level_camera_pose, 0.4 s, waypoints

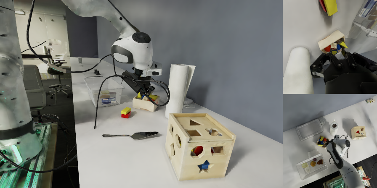R 32 241 769, 10 81 58, -66 -38 65, 46. Camera 350, 1 31 95, 100 -5 0
R508560442510581558434462565046

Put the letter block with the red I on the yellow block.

R510562443511581558432464564045
